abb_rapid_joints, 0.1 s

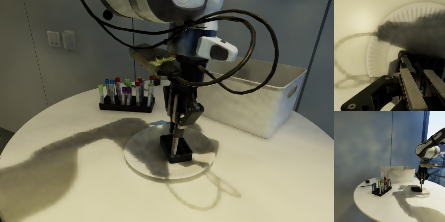R joints -10 -20 -20 -139 -6 116 15, 355 -212 88, -6 8 -100, 67 75 2, 16. Camera -57 -355 346, 83 34 -44, 39 -92 3
MoveAbsJ [-10.3,-20.5,-20.2,-139.2,-5.7,116.0,14.9], vmax, fine, tool0;
g_MoveTo 16.3;

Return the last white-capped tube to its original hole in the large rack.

MoveAbsJ [-10.1,-22.3,-19.5,-137.8,-5.7,112.1,15.6], vmax, fine, tool0;
g_MoveTo 0.1;
